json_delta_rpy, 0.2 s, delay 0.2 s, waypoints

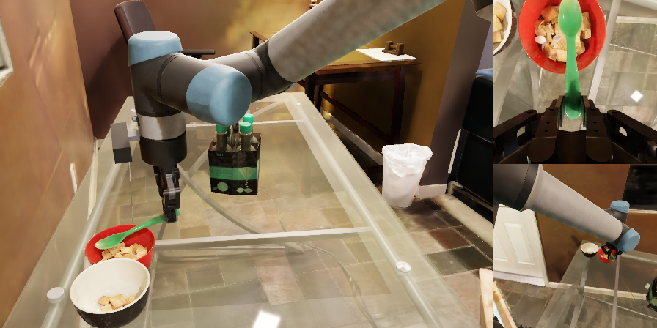R 650 -96 97, 4 -6 -100, 63 -77 7, 20. Camera 295 433 497, 33 -83 -45, -93 -37 0

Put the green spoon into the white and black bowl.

{"arm": {"position": {"x": 3.9, "y": -1.3, "z": 38.1}, "rotation": {"roll": -0.4, "pitch": -0.6, "yaw": 0.2}, "grip": 0.00}}
